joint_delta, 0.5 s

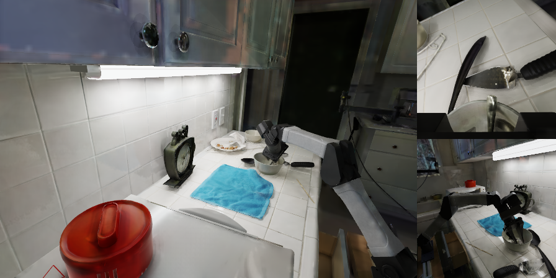R joints -34 139 138 -56 42 65, 427 -393 240, -3 -79 -62, -93 26 -28, 28. Camera 275 560 679, 44 -83 -34, -88 -48 3

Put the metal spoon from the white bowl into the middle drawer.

R496500512482509502472
